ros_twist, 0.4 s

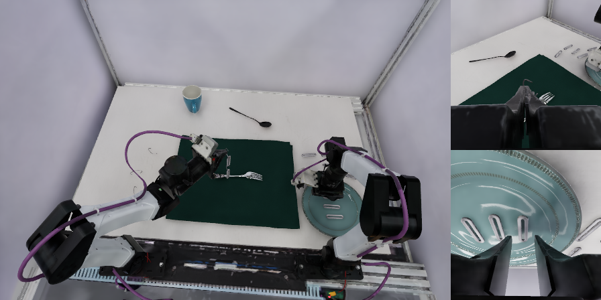R 241 -353 36, -2 0 -100, 100 -9 -2, 32. L 293 32 218, 73 -68 -2, -68 -73 0, 1. Camera -162 28 930, 55 0 -84, 1 -100 1

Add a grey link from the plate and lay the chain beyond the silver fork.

right_twist: {linear: {x: -0.003, y: 0.002, z: -0.025}, angular: {x: 0.00, y: 0.01, z: -0.01}}
right_gripper: {position: 0.033}
left_twist: {linear: {x: 0.000, y: 0.000, z: 0.000}, angular: {x: 0.00, y: 0.00, z: 0.00}}
left_gripper: {position: 0.000}
